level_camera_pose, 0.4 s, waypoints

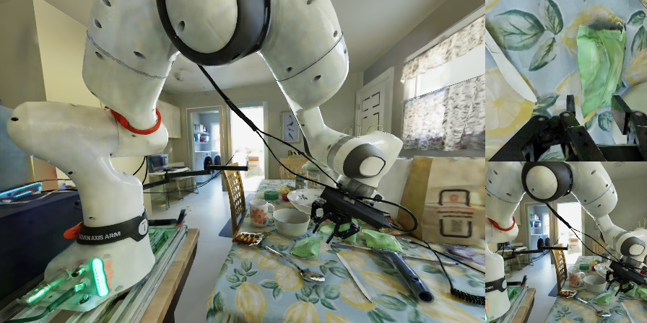R 249 291 485, -35 90 25, -73 -43 52, 42. Camera 347, 0 9 100, 100 3 0
R562573371465590525427457552042

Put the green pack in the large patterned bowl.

R560581374465590524426457552042
